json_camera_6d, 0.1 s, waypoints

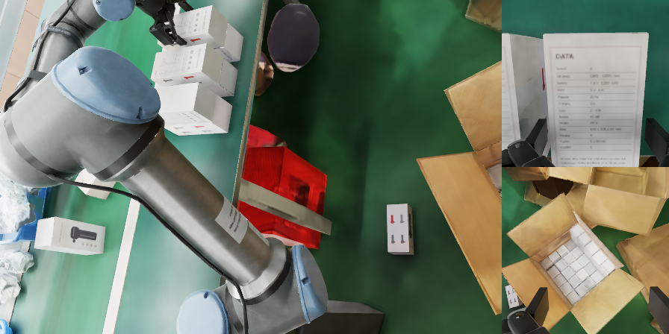R 385 -2 294, 61 -19 77, 79 20 -58, 88. L -157 -347 1095, 51 28 81, 15 -96 23, 88. Camera 1584, -51 -27 -81
{"right": {"position": [0.385, -0.002, 0.294], "rotation": [0.049, -0.961, -0.272, 0.789, 0.205, -0.580], "gripper": 0.088}, "left": {"position": [-0.157, -0.347, 1.095], "rotation": [-0.845, 0.001, 0.535, 0.147, -0.961, 0.234], "gripper": 0.088}}

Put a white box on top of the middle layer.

{"right": {"position": [0.385, -0.002, 0.294], "rotation": [0.049, -0.961, -0.272, 0.789, 0.205, -0.580], "gripper": 0.088}, "left": {"position": [-0.171, -0.353, 1.074], "rotation": [-0.846, 0.010, 0.533, 0.140, -0.961, 0.239], "gripper": 0.088}}
